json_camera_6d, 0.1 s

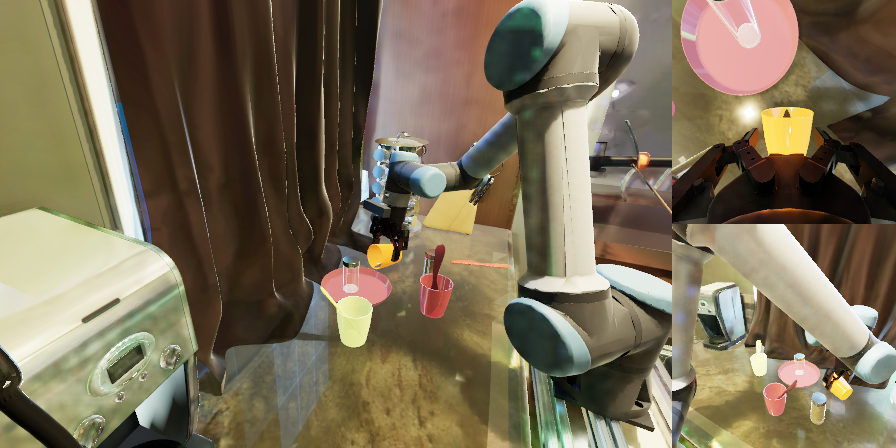R 148 88 991, -15 94 30, -52 -33 79, 85. Camera 504, 1 -92 -39
{"arm": {"position": [0.148, 0.088, 0.991], "rotation": [-0.842, 0.040, -0.539, -0.520, -0.329, 0.788], "gripper": 0.085}}

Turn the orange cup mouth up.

{"arm": {"position": [0.145, 0.088, 0.989], "rotation": [-0.853, 0.168, -0.494, -0.521, -0.333, 0.786], "gripper": 0.085}}
